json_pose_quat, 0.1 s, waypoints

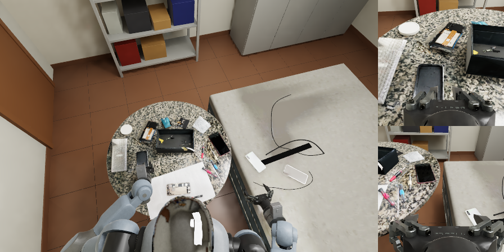R 302 -340 111, 78 20 -59, 27 -96 3, 103. L 412 263 56, 69 16 -71, 22 -97 0, 28. Camera 10 -14 1235, 49 3 -87, 7 -100 0
{"right": {"position": [0.302, -0.340, 0.111], "rotation": [0.051, -0.881, -0.128, -0.452], "gripper": 0.103}, "left": {"position": [0.412, 0.263, 0.056], "rotation": [0.044, -0.919, -0.104, -0.378], "gripper": 0.028}}

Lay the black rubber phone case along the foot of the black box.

{"left": {"position": [0.419, 0.266, 0.044], "rotation": [0.042, -0.918, -0.098, -0.381]}}
